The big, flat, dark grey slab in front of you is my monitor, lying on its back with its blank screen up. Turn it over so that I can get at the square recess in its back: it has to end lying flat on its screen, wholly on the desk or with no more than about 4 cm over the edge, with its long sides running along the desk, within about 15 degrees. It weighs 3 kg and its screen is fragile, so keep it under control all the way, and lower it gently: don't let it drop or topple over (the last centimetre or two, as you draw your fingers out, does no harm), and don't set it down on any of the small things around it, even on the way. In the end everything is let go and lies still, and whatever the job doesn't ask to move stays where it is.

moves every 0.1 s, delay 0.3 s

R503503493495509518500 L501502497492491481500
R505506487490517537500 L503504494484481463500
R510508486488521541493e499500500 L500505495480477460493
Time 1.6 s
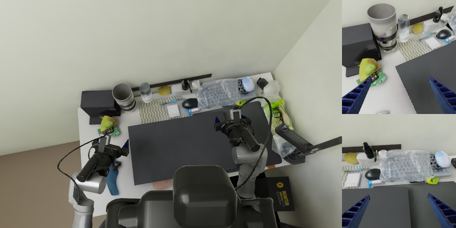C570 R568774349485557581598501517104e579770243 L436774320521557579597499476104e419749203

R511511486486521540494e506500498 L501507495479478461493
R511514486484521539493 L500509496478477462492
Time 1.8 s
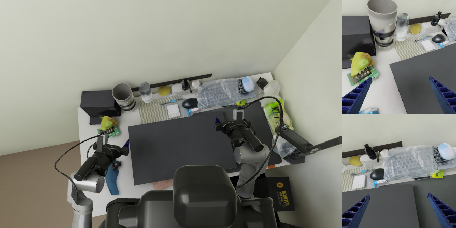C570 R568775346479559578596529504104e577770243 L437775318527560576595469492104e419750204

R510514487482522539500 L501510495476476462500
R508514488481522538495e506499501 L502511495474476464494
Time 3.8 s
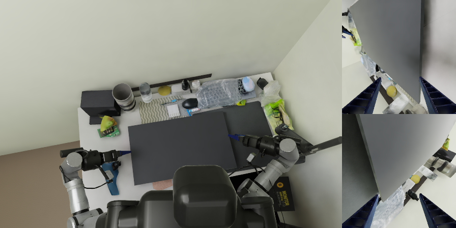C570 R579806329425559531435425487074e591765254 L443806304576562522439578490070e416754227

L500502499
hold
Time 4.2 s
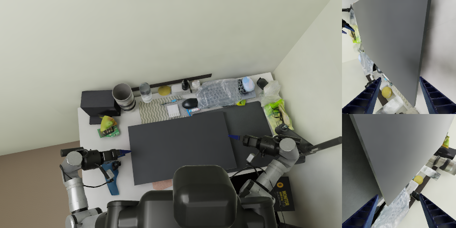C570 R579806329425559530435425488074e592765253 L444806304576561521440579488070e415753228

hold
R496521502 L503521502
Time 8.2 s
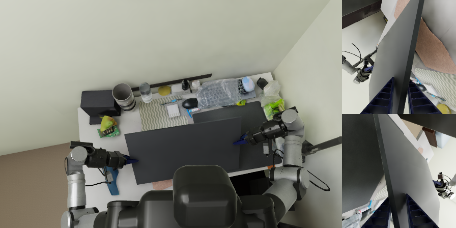C570 R579792316427562473466432436024e618739271 L458792294583555500454571553022e410749229

R503484505516488501479 L500484506518507499481
R503485505516488501480e511484499 L500486507517507500482e493491497
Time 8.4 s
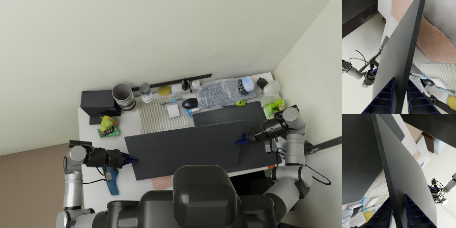C570 R580789316428564473472438427022e619737272 L459790294583555499458564564020e408747229

R502485506517491501481e515483493 L500488507517506500483e492490495
R500500500500500500482 L500500500500500500490
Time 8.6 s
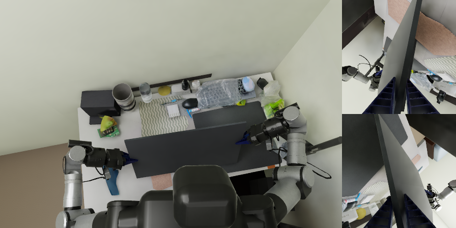C570 R580788316430566473480446418020e620735271 L459788295583555501462555574018e408746229

R500500500500500500482 L500500500500500500490
R500496503504498500490 L502505496504502500490
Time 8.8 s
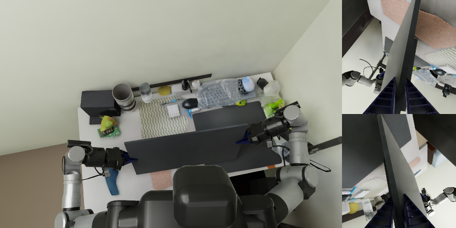C570 R580785317431568477486456411018e622734271 L459788295583556503465547581017e407745228

R501490506504499501490 L502497501503500499490
R500492505 L501495502
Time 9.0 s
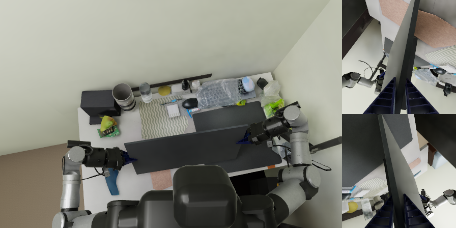C570 R580788315431568474486453413018e623733270 L458789294582557502464548580017e407745227

R500492505 L501494503e503504501
R500493505 L500494503e503504501
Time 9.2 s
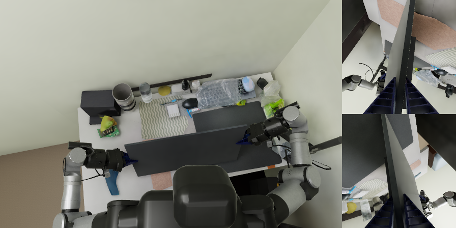C570 R580787316432569475486454412018e623733270 L459790293582557503465547581017e407745227

R500493504 L500494504
R500494504 L500494504
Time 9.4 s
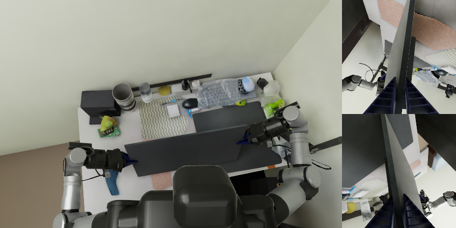C570 R580787316432569475487454412018e623733270 L459790293582557503465547581017e408745226

R500496503 L501495503
R500498501 L501497502
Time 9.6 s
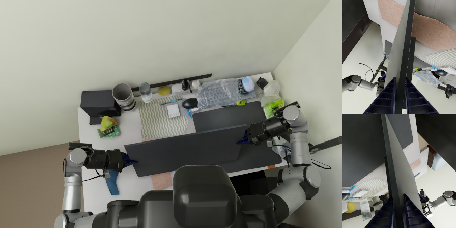C570 R580786316431568475487455412018e623733270 L458790293582557503465547581017e408746226

L501498501
hold
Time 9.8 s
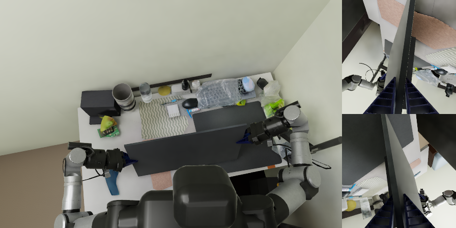C570 R580786317431568476487455411018e623733270 L458789294582557503465547581017e408746227

hold
hold
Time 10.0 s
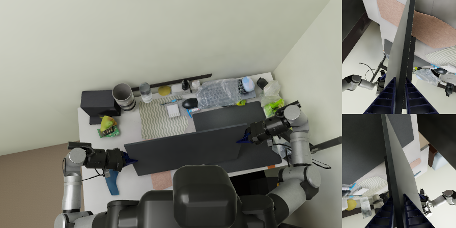C570 R580785317431568476487456411018e623732270 L458789294582557503465546581017e408746227

R501498501503499500490 L500497502505501499490
R501497502507498501490 L500494504509502498490
R501494503512498501490 L499493505512502500490
R501494502514498500490e516490479 L499492506514502502490
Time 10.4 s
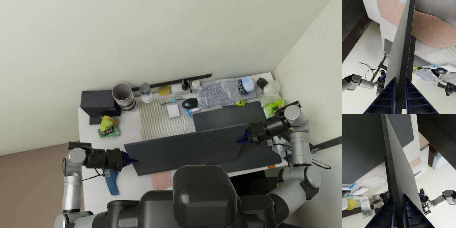C570 R580785317431568477487457411018e623732270 L459788295583556504466544583017e408746227

R502493503515499500490e517487477 L498492507515501502490e498496488
R502496502515500500490 L498493507515500502490e499497487
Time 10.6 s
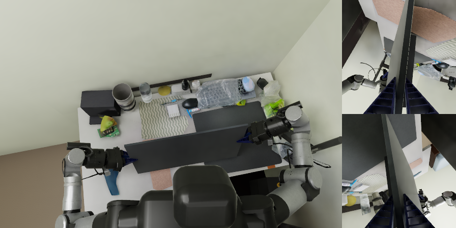C570 R580784318430569482489464407018e625731267 L459787296583555508467537587016e409747226

R502497502515500501490 L498494507515500503490
R503495504516499501490 L498493509516500503490
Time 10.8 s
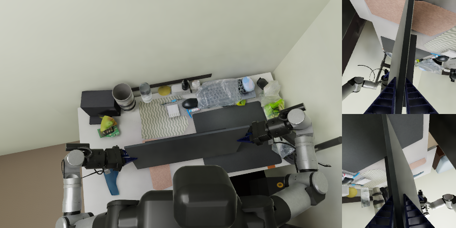C570 R580782319430570489490475404018e628730263 L459785298582555513468525591016e409746224

R502495505516499501490 L497496508516500503490
R501497505516500502490 L497499507515499503490
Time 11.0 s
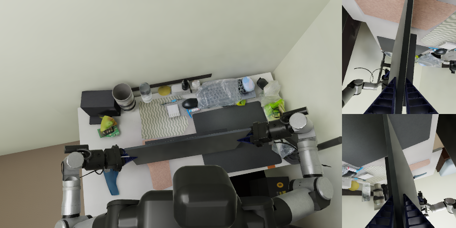C570 R581781319429570497490486402018e631730258 L459783299581555519469514594016e409746221

R501498506516501502490 L497501507515499503490
R501498506516500502490 L497501508516499503490
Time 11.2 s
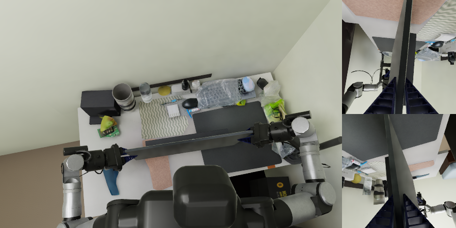C570 R581780320428569504492497400017e632730254 L459781300581554525469502595016e411747219

R501498505510500501490 L497501505509499502490
R500499503 L497501502
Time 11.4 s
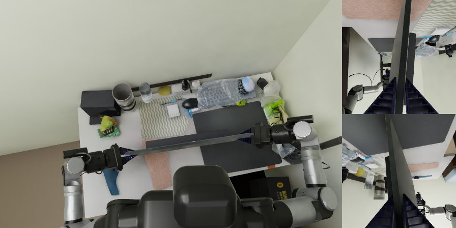C570 R581780321427567512492508401017e632732249 L459781301580552530470491595016e413749217

R500499503 L497501502
R500500503 L497501502
